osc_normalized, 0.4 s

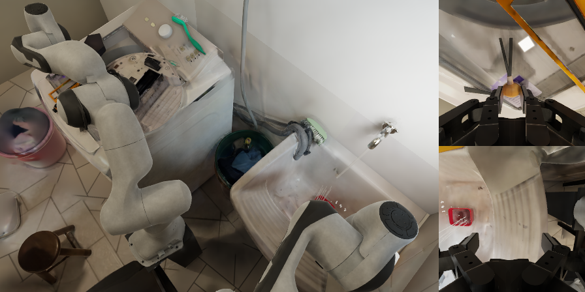R 327 -205 494, -2 -1 -100, -100 -3 2, 85. L 32 1032 403, -18 26 -95, -67 -74 -7, 24. Camera 28 -81 1300, 30 35 -89, 76 -65 0

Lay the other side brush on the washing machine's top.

[0.000, 0.000, 0.000, 0.000, 0.000, 0.000, -1.00, 0.002, 0.002, 0.001, 0.000, 0.000, 0.000, 1.00]
